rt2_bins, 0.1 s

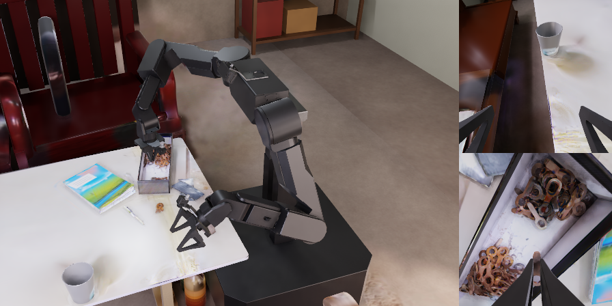R 443 -261 94, 1 1 -100, 94 33 1, 7. L 465 299 183, 85 7 -53, -1 -99 -15, 99. Base. Camera 652 1352 1214, -26 -78 -56, -95 31 0

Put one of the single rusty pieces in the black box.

0 126 125 120 128 129 127 252 128 128 128 128 128 128 3 128 128 128
